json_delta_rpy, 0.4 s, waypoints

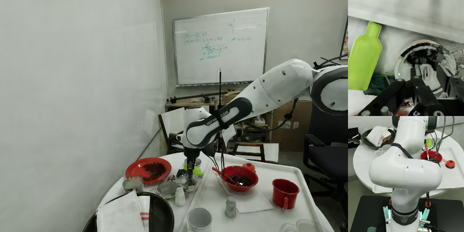R 779 -55 59, 8 5 -100, -39 92 1, 26. Camera 430 563 563, 54 -80 -27, -83 -55 -6

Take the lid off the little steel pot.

{"arm": {"position": {"x": 7.0, "y": 0.1, "z": -0.8}, "rotation": {"roll": -0.3, "pitch": -1.7, "yaw": 0.0}, "grip": 0.31}}
